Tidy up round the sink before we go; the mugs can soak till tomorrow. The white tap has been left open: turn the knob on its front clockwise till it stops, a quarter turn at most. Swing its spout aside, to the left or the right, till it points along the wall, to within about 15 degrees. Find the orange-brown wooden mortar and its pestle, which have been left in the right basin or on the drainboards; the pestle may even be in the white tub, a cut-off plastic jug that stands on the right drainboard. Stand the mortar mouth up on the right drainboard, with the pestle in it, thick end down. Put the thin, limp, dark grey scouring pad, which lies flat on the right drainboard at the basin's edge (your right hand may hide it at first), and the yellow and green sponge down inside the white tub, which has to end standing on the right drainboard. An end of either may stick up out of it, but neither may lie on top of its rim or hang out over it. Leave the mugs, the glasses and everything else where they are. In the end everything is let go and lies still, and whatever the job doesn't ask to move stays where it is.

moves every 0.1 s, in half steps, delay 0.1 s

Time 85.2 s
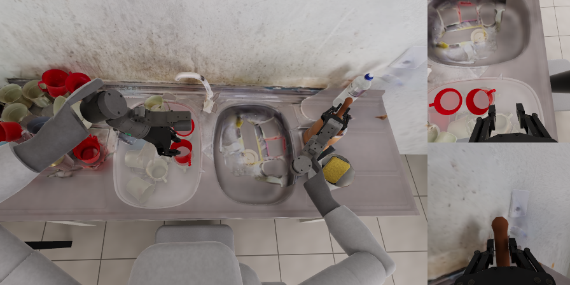C568 R629674357560475576575486435023e617669234 L485667311554584499503498400032e392614257

R500528500
R500522500e486526495
R500518500e486526493
R504518498
R502514500
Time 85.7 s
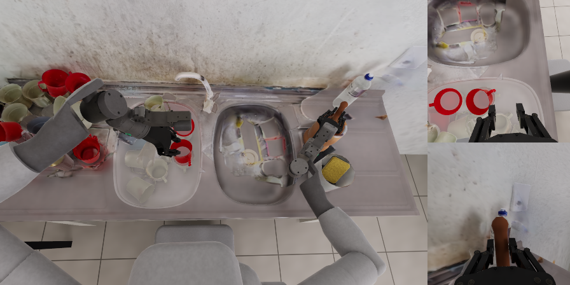C568 R629680357560475576575485436022e614674234 L485667311554584499503498400032e392614257

R500512502
R500514502
R500510500e490518494
R500504500498500500526e492516492
R502502498498502500526
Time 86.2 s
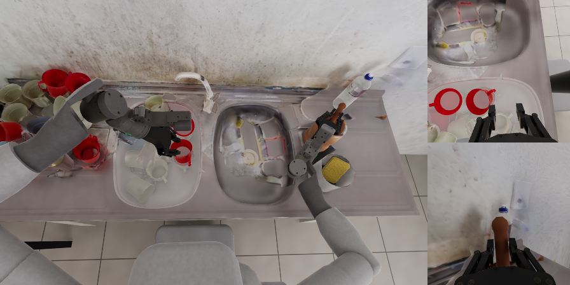C568 R629683357560475576575485436025e613676233 L485667311555584499503498400032e392614257

R498498500500500500521
R498500500500500500505
hold
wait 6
R481504477
R466508458
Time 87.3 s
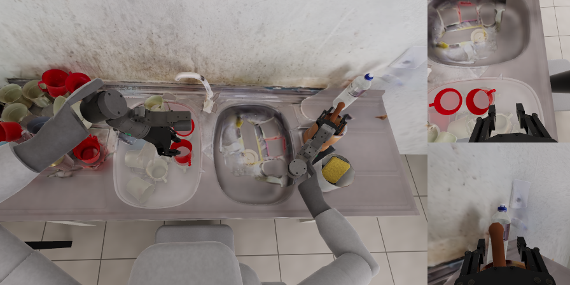C568 R629683356561475575574485435047e612677232 L485667311555584499503498400032e392614257

R462512458
R477510473e493520472
R472482467e496516464
R466458452
R475464469
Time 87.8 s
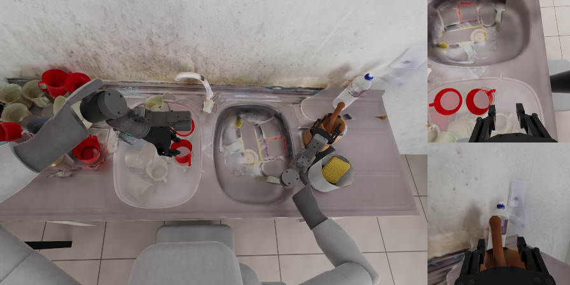C568 R621682346561475575574484435047e613679226 L485667311555584499503498400032e392614257

R492490490e502502490
Re496506494
hold
hold
hold
